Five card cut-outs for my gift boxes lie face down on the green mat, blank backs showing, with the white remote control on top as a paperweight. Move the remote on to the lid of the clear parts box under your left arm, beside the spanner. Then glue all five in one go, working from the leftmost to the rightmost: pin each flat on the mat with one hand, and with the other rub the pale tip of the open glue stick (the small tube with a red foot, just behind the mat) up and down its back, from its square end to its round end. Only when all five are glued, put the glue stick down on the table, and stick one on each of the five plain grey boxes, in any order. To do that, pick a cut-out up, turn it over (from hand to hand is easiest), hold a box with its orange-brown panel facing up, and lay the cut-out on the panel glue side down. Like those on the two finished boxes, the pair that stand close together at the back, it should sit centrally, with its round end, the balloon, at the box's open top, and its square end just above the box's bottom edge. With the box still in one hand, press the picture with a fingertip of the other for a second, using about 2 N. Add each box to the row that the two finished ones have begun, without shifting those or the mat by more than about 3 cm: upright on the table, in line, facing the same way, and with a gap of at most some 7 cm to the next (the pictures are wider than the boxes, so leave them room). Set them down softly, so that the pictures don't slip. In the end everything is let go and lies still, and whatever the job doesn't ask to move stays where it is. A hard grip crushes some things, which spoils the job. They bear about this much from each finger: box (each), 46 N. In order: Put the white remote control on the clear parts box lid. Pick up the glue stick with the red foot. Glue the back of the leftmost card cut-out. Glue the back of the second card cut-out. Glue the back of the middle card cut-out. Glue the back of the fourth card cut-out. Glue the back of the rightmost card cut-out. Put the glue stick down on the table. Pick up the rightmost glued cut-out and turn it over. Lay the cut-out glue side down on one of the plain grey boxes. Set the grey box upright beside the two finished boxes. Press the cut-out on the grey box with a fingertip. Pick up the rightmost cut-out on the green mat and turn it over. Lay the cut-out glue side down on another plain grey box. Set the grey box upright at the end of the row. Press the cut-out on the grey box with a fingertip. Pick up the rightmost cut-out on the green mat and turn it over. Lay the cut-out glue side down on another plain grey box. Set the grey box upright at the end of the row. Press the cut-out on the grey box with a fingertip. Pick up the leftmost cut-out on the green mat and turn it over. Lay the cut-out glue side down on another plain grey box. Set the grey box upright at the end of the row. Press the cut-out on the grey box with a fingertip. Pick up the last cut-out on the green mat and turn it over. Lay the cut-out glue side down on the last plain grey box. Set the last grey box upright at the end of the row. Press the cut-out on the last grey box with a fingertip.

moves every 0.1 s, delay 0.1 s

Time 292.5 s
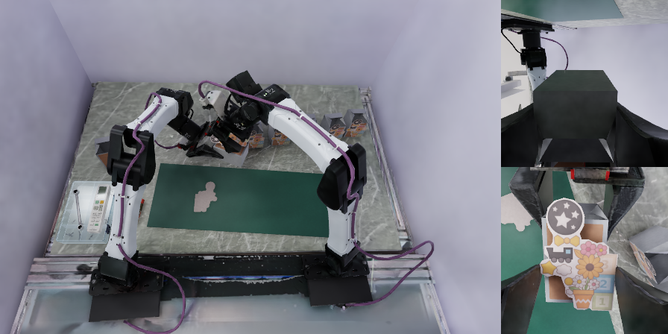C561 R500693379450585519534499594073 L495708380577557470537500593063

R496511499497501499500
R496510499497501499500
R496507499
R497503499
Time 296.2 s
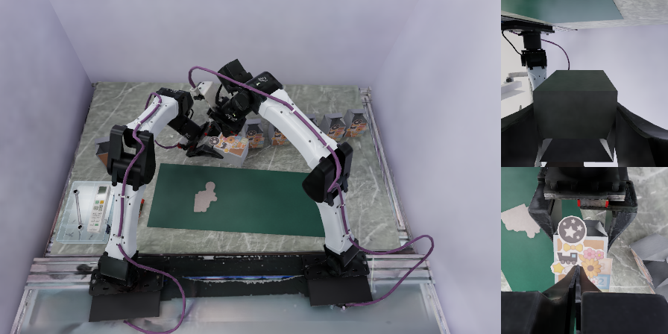C561 R494687380450585517535502594000 L495708380576557470537500593063

R501499502
R501499501
R500495501
R500496501
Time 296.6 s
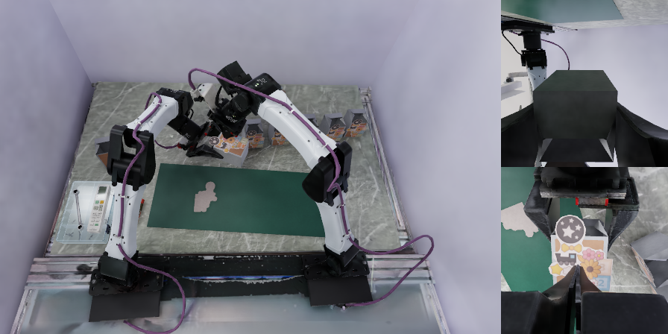C561 R494689381452586517535502593000 L495708380576557470537500593063

R500499500
R501502500
R501502500
R500500500
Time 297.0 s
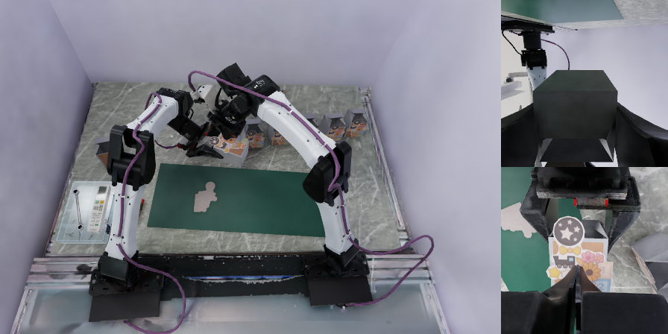C561 R494691381452586516536502593000 L495708380576557470537500593063

R500499501
R500499501
R499497501
R499494501
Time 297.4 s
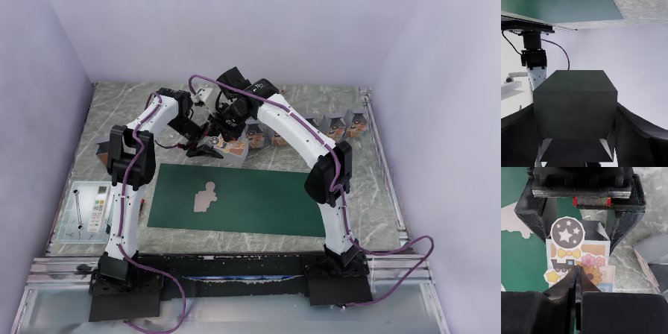C561 R495694381452586516536502593000 L495708380576557470537500593063

R500492501
R500492500
R501493499
R501493499
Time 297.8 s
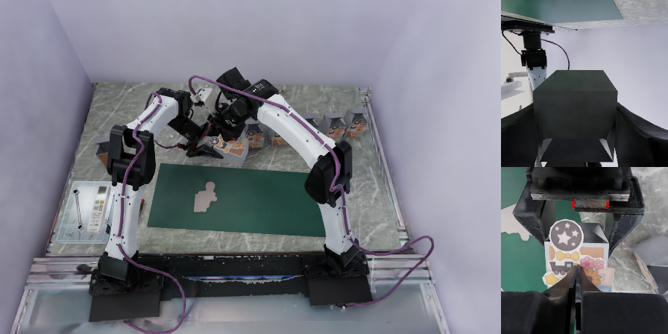C561 R494694381452586517536502593000 L495708380576557470537500593063

R501493499
R501495499
hold
hold
